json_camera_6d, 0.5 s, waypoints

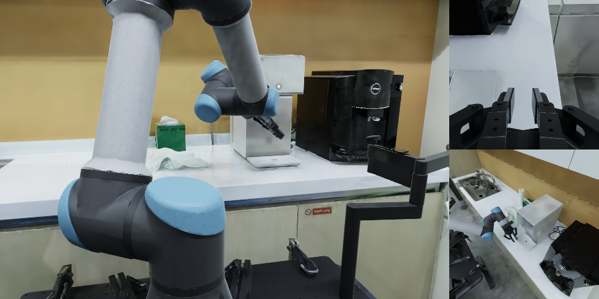R 169 -54 1095, 72 61 34, 23 25 -94, 20. Camera 326, 0 -98 -22
{"arm": {"position": [0.169, -0.054, 1.095], "rotation": [0.656, -0.754, -0.037, 0.233, 0.249, -0.940], "gripper": 0.020}}

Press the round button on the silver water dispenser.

{"arm": {"position": [0.182, -0.162, 1.075], "rotation": [0.458, -0.862, 0.218, 0.684, 0.185, -0.706], "gripper": 0.000}}
